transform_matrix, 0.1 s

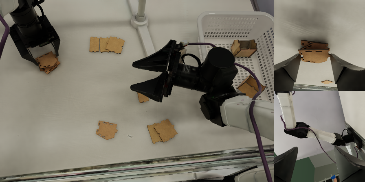R 273 -48 186, 29 95 -10, -35 0 -94, 74. L 407 222 32, -2 -1 -100, 52 -86 0, 60. Camera 21 5 719, 37 -9 -93, -2 -100 9
right matrix: 0.893 -0.347 0.287 0.273 -0.305 0.002 0.952 -0.048 -0.331 -0.938 -0.105 0.186; gripper: 0.074
left matrix: 0.856 0.517 -0.017 0.407 0.517 -0.856 -0.006 0.222 -0.018 -0.003 -1.000 0.032; gripper: 0.060

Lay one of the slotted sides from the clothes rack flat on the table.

right matrix: 0.893 -0.346 0.287 0.273 -0.305 0.002 0.952 -0.048 -0.330 -0.938 -0.104 0.187
left matrix: 0.860 0.509 0.015 0.409 0.510 -0.860 -0.030 0.218 -0.002 0.033 -0.999 0.036; gripper: 0.049
